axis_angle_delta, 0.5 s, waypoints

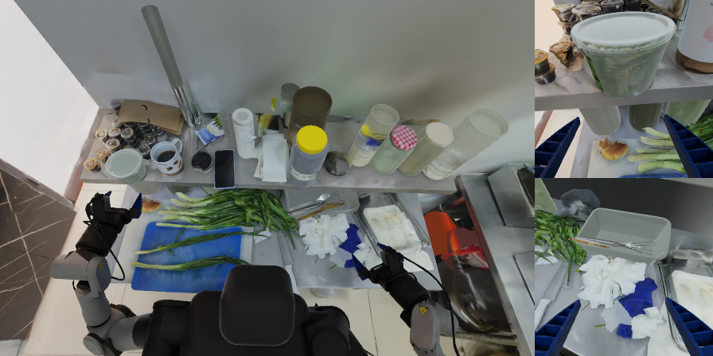R 244 -410 249, 75 32 -59, 40 -92 2, 102. L 399 462 348, 94 -3 -35, -4 -100 -2, 102. Camera 43 -39 1222, 45 0 -89, 2 -100 1

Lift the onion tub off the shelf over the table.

left position: 0.9 -0.8 3.1; rotation: -0.25 -0.90 0.35 5.9
